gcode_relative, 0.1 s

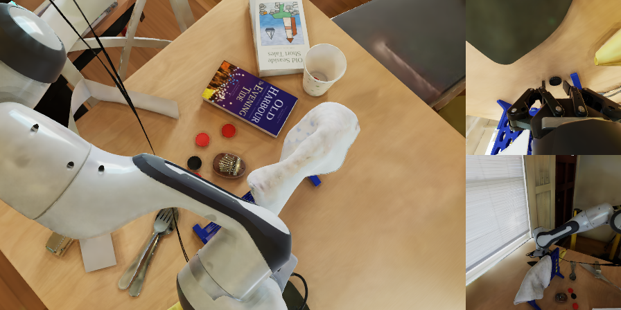R 668 5 13, -34 28 -90, -64 -76 0, 50. Camera 687 -45 941, -16 20 -97, 77 64 0

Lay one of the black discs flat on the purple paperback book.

G91 G1 X-0.4 Y-0.2 Z0.3
